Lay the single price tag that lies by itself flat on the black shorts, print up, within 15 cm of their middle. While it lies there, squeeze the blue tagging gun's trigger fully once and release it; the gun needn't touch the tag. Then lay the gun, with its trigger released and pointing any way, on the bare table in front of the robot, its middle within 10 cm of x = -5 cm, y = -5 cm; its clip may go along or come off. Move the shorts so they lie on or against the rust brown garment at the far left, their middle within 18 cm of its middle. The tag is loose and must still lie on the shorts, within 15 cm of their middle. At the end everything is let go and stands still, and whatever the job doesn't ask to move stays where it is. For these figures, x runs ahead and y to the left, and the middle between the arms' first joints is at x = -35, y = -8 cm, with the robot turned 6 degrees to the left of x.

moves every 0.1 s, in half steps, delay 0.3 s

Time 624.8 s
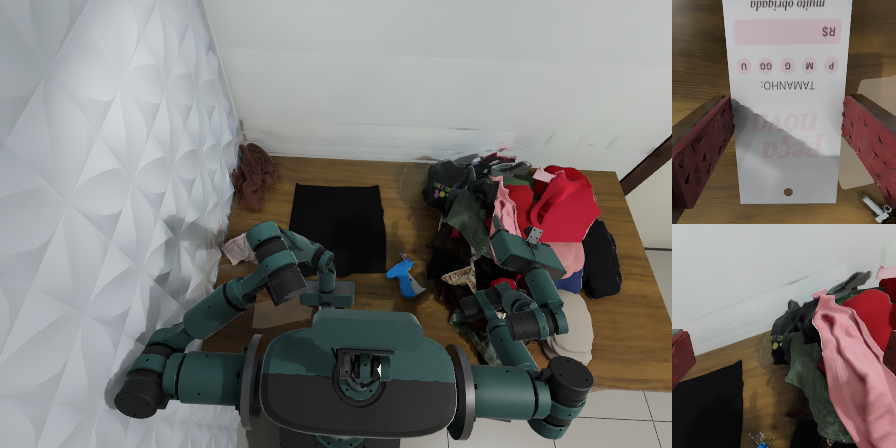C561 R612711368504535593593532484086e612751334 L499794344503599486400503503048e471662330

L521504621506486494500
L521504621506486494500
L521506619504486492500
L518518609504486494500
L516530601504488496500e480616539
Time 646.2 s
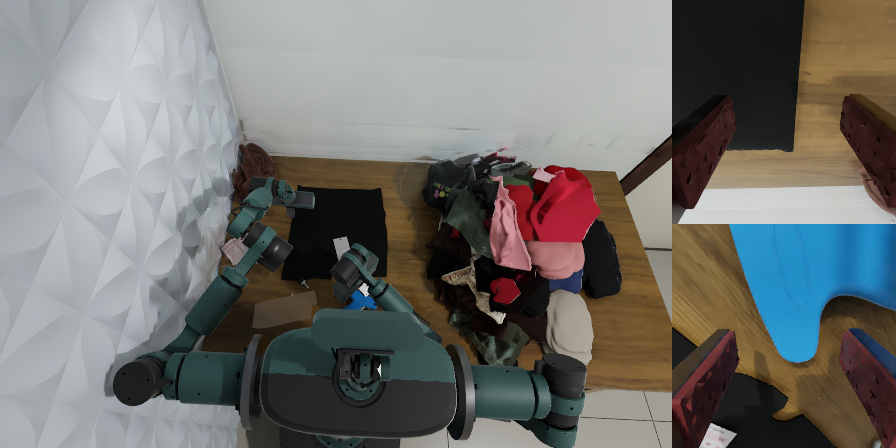C561 R520797356500600500431500427045e562757306 L469798436504592540400500510047e456688351

R558454535500500500507 L500522498
R539470524 L500516498
R523482515 L500512498
R510492507 L500506500500498500460
R502498502 L500502500500498500460
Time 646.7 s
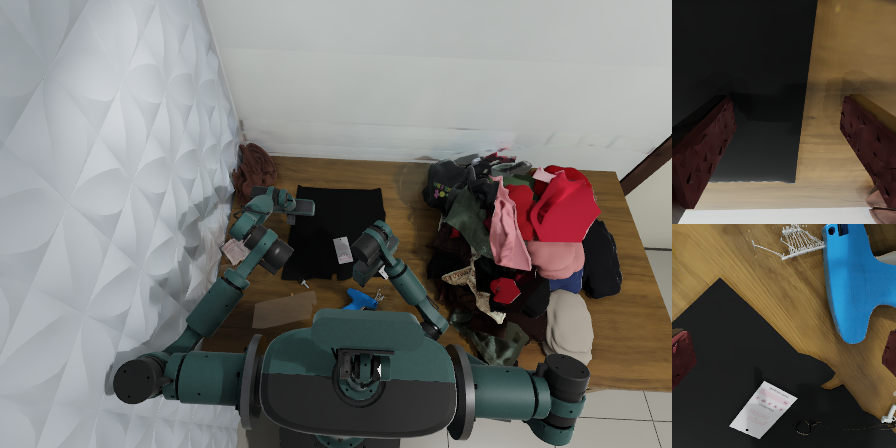C561 R534783365500600499431500427085e566754314 L469807433504592539401500510047e456692351

L498500500500500500468
L500500500500500500487
L500500500500500500492
L500500500500500500492
L500500500500500500492
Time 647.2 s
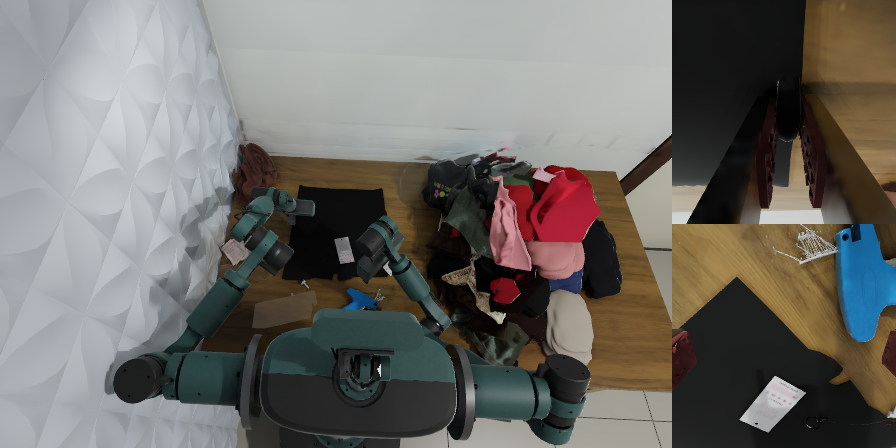C561 R535782366500600500431500427085e567754316 L469807434504592540400500509009e456693351

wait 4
L498492502
L496484502502500504492
L490466507507500512493
L487448511509500516493
L477436517511500519493
L469432524513500521493
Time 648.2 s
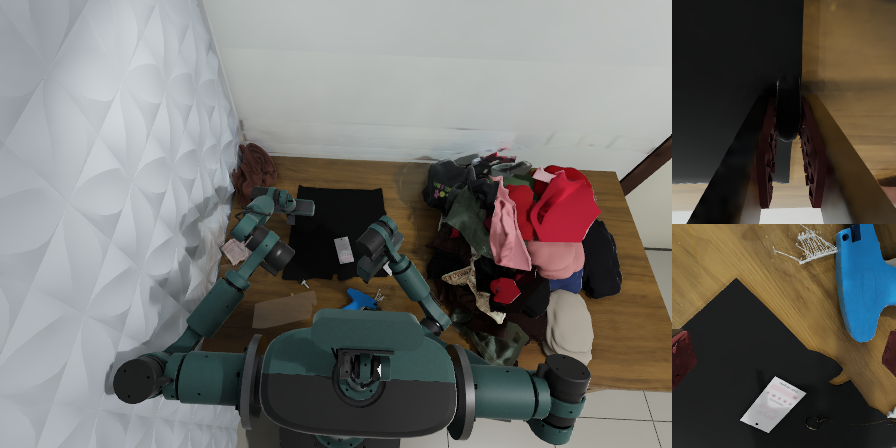C561 R535782366500600500431500427085e567754316 L468804434500591541400496509009e459691349

L456440532513502523493
L446450537513502523493
L440468539513500523493e517532489
L436480544511500523493e512550493
L438492541511500521493
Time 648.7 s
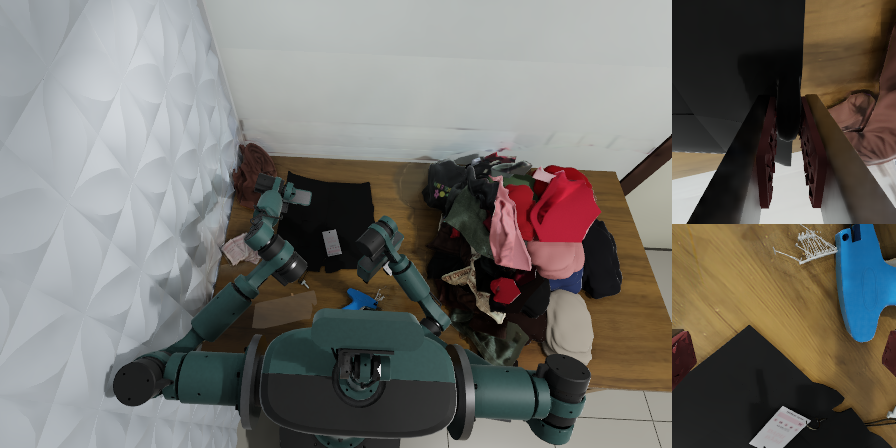C561 R535782366500600500431500427085e567754316 L457788441483584552403476508009e466690343

L432494542511500523493
L430494542511500523493
L432494542511500521493
L432502544511500521493e475572511
L432510542511500521493e467580512
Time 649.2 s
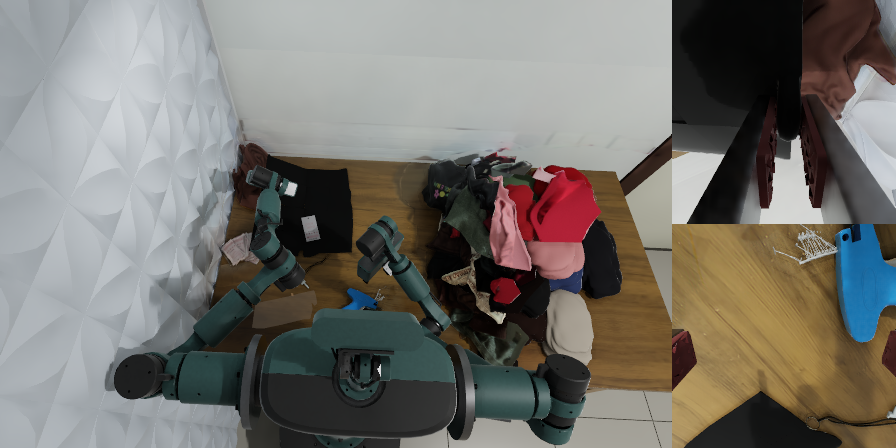C561 R535782366500600500431500427085e567754316 L440783454466572561411455504009e465701344

L448526529505500512493
L459530520
L471522516
L481516511
L486514509e478532503
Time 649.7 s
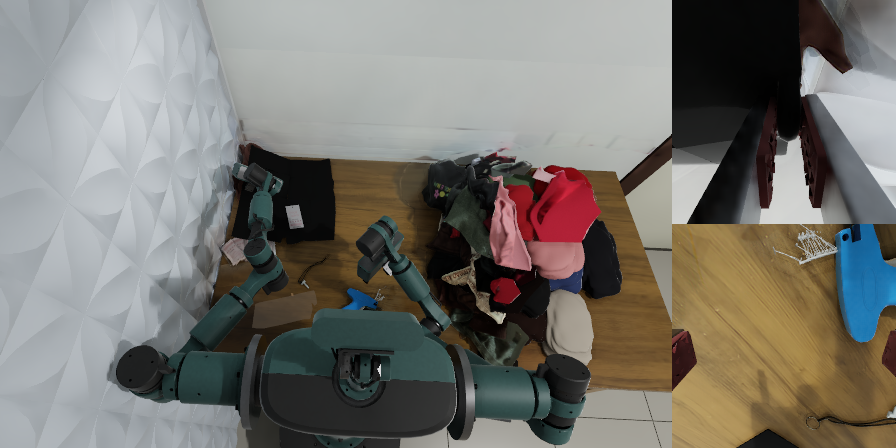C561 R535782366500600500431500427085e567754316 L426785464458562566417444500009e458715347

L486512507e480532501
L492510500
L498502500
hold
hold
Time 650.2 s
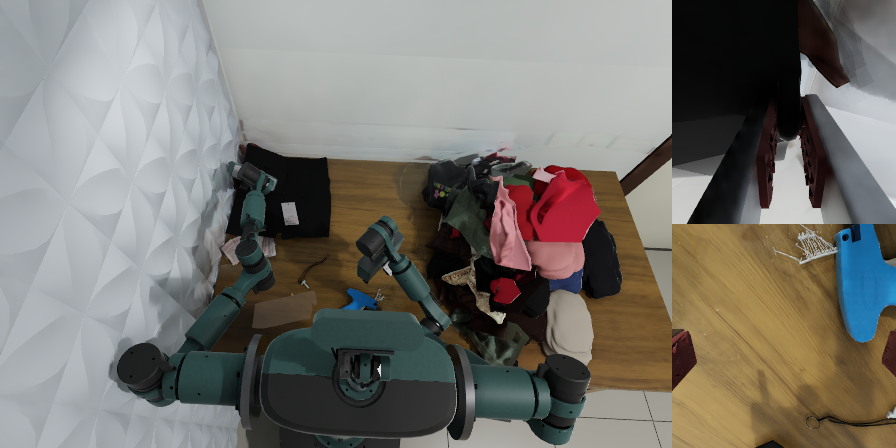C561 R535782366500600500431500427085e567754316 L421788466457562566417444500009e452720349

hold
hold
L500500500500500500517
L500500500500500500517
L500502500500500500509
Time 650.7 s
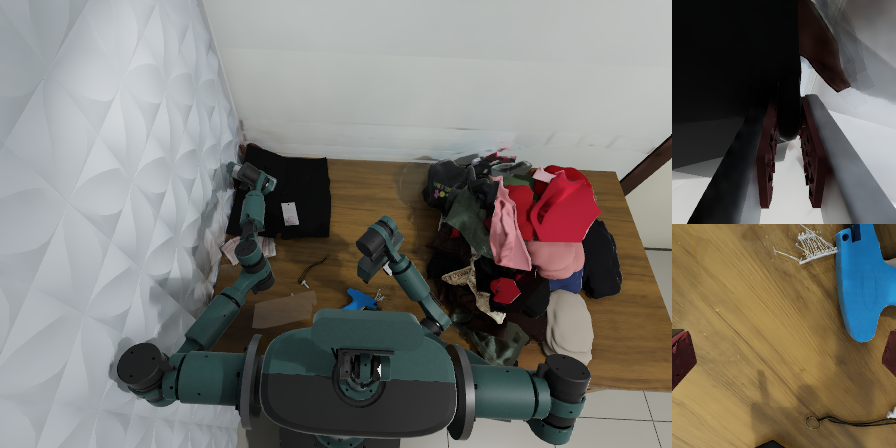C561 R535782366500600500431500427085e567754316 L422788466457562566418443500009e452721350

hold
hold
hold
L504492492
L509486483
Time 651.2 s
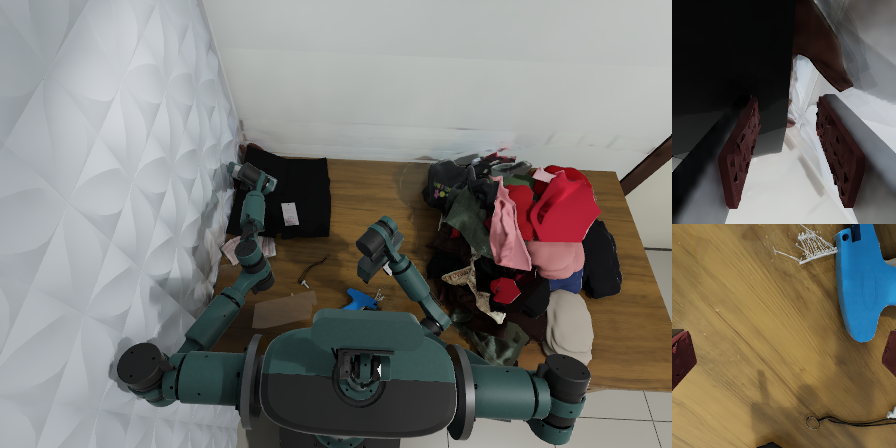C561 R535782366500600500431500427086e567754316 L422788466458562566418443500025e453720349

L530468468
L538454454
L557444445497498480540
L577438442494498460540
L589430447495496448540
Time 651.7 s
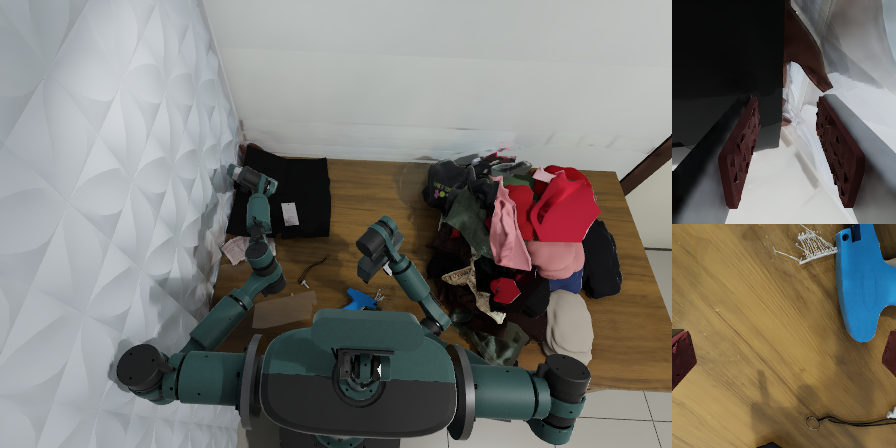C561 R535782366500600500431500427086e567754316 L425783459457562565418443500025e462710345

L593432451493494442528
L582436459493494446511
L566444468495496454500
L545464477496498468500e466420498
L528474490499498482500e472450502
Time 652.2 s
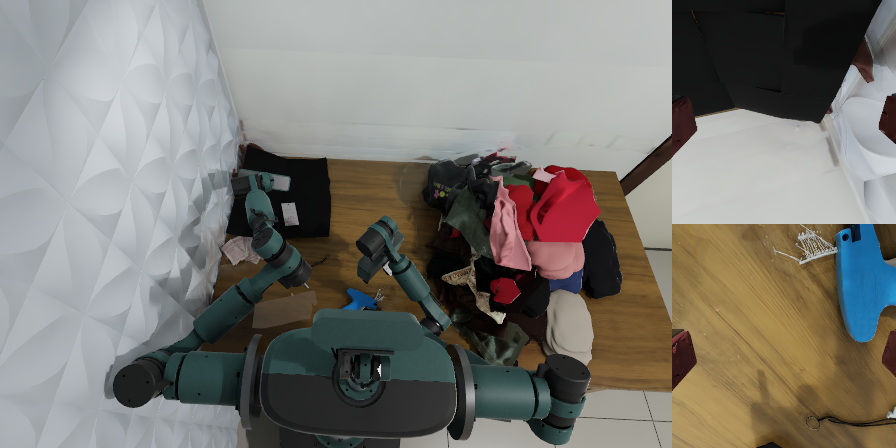C561 R535782366500600500431500427086e567754316 L447769444487580558401484500086e469681338

L512484497500498492500
L502496500
hold
hold
hold
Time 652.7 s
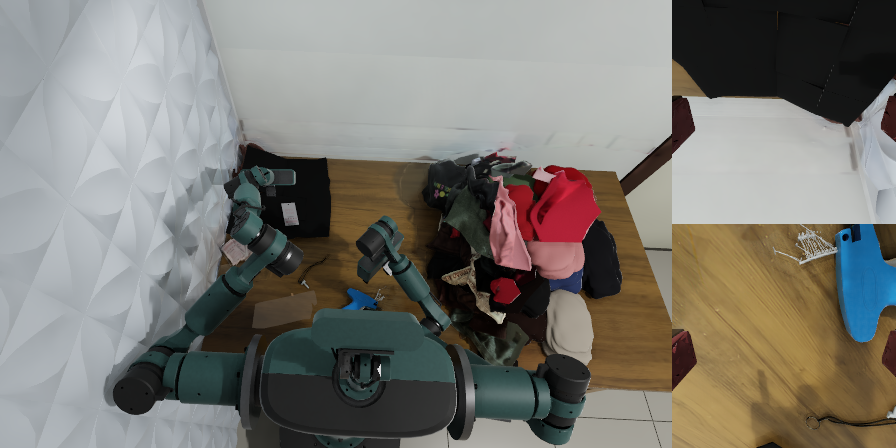C561 R535782366500600500431500427086e567754316 L454764440500583556400500499086e464667338

hold
hold
hold
hold
hold
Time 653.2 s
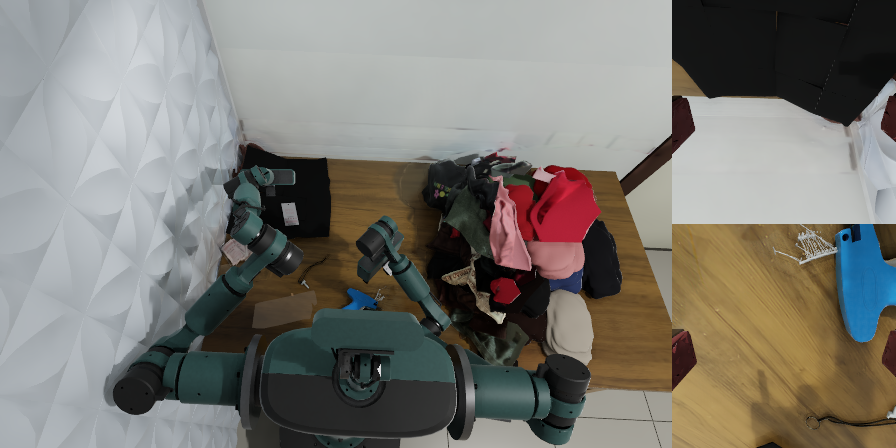C561 R535782366500600500431500427086e567754316 L454764440500583556400500499086e464667338

hold
hold
hold
hold
hold
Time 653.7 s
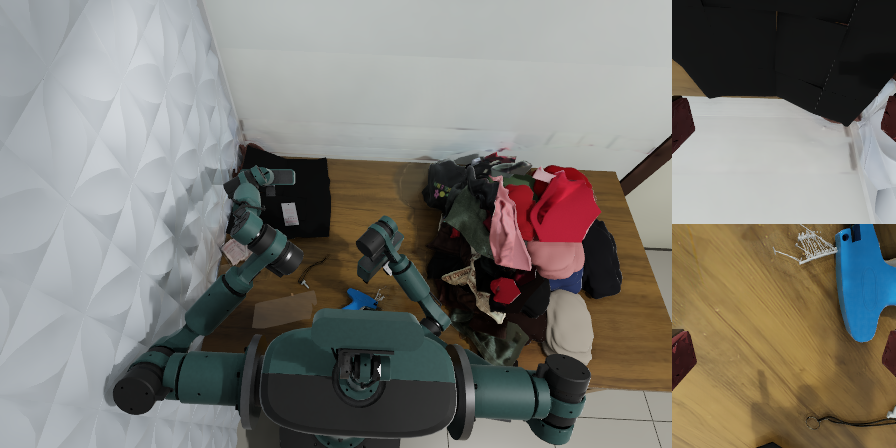C561 R535782366500600500431500427086e567754316 L454764440500583556400500499086e464667338

done
